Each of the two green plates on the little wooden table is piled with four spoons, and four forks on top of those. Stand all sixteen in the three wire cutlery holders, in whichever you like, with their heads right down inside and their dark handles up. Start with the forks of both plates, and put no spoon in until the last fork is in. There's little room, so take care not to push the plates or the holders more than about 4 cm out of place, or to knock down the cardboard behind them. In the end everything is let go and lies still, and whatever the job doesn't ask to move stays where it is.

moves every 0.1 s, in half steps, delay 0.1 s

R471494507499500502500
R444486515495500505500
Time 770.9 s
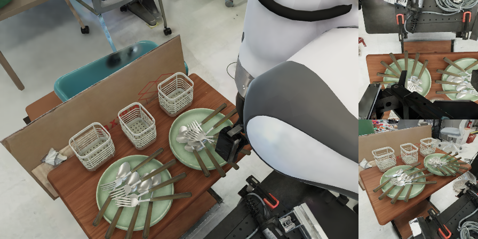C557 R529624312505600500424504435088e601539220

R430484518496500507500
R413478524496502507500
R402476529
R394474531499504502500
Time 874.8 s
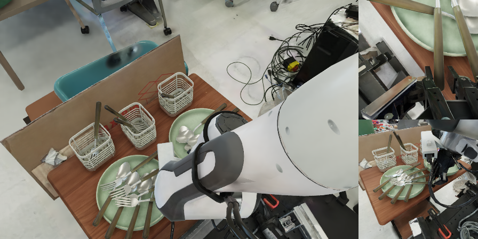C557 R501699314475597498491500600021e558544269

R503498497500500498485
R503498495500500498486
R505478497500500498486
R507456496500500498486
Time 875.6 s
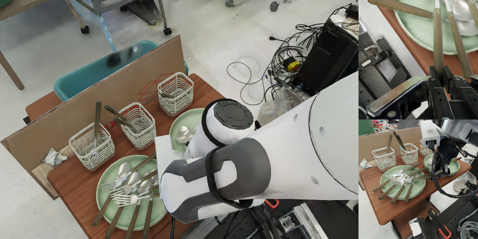C557 R501689315478597497486500599014e564540261

R503398503505462476490
R492410510508458473490
R479418523510458471490
R469424528510458471490
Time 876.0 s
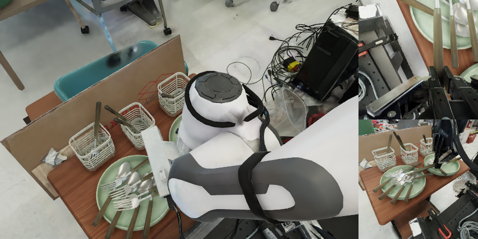C557 R502673315490599498466499594014e573536251

R458430530512458473490
R450434532512456473490
R447436535514456472490
R443438536514456474490
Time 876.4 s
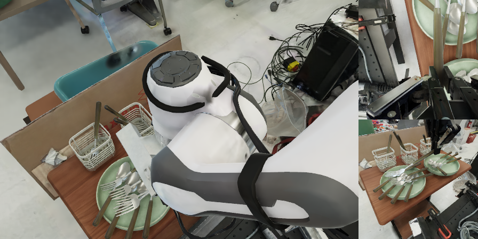C557 R499661318504600505446498584014e574536249

R437444539514454474490
R436450542515454476490
R432454543517452476490
R430456545517450476490
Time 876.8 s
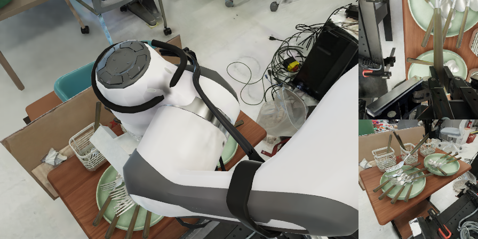C557 R493650323514597518430497571014e572536249

R428458543517450477490
R426460544517450477490
R426462544520448479490
R424464544520448479490
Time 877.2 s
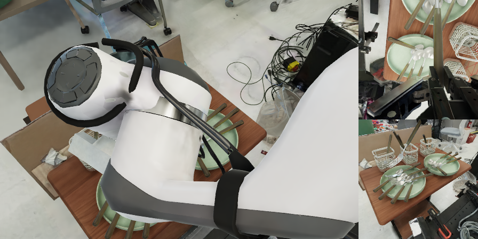C557 R485642329518592535415496553014e570537250

R422466545520450481490
R420468545523450482490
R417472548523450484490
R412476547524448486490
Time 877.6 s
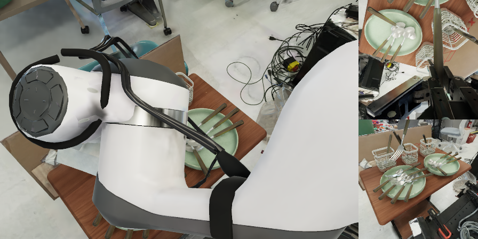C557 R477634335515584552405497532014e567537251

R407484548522448491490
R405488549523448493490
R405494549523448493490
R403498551525446494490
